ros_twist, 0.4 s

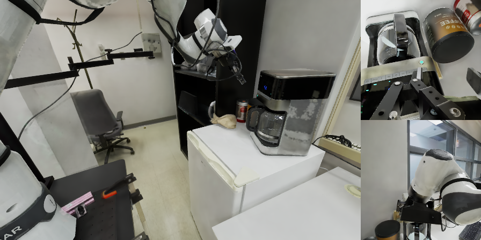R 810 263 325, 60 -14 -79, 50 83 23, 70. Camera 247 -295 463, 33 85 -42, 92 -39 -7

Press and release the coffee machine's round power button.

twist: {linear: {x: -0.002, y: 0.000, z: -0.001}, angular: {x: 0.00, y: 0.01, z: 0.00}}
gripper: {position: 0.087}
